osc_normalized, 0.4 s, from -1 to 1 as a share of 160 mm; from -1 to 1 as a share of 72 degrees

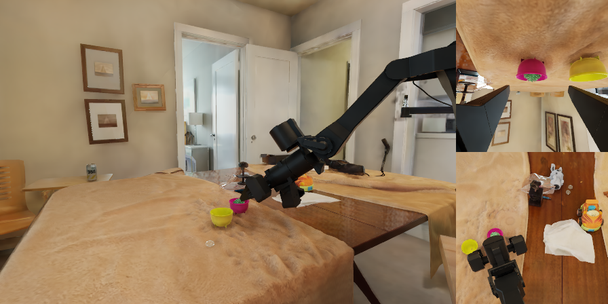R 473 29 76, 81 5 -59, -7 100 -2, 80. Camera 131 559 257, 62 -78 -10, -78 -62 -1

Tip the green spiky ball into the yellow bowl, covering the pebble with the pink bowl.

[0.006, -0.034, -0.042, -0.001, -0.001, -0.008, -0.86]
